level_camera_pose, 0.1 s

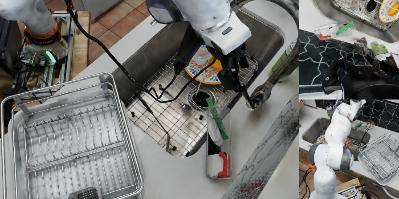R 248 557 359, 55 81 -20, 36 -1 93, 77. Camera 777, 0 88 47, 100 -1 0
R562639340555581480536499593077

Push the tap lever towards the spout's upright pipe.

R560640336553582479536500593088
